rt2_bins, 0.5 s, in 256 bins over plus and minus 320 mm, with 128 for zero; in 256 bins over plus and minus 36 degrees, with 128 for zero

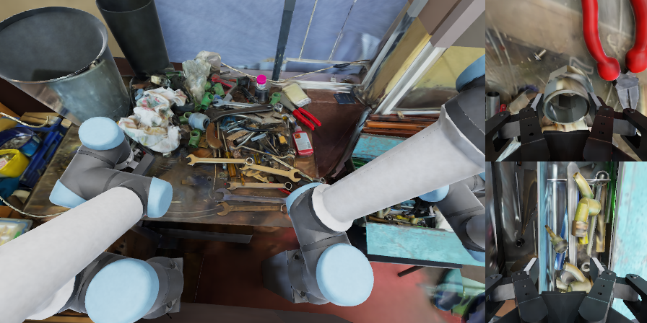R 202 -640 -22, 0 0 -100, -99 13 0, 60. L 330 337 65, 11 22 -97, -90 44 0, 49. Camera 18 1 706, 47 -5 -88, -7 -100 3

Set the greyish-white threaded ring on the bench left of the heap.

0 128 128 128 128 128 128 76 128 128 125 128 128 128 212
